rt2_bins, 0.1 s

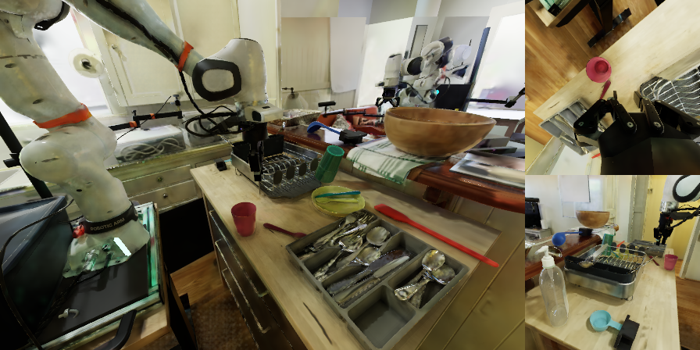R 426 -169 167, 2 -1 -100, 58 81 0, 39. Camera 182 -650 426, 42 79 -44, 87 -49 -5

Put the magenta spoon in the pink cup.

0 128 123 119 128 129 120 137
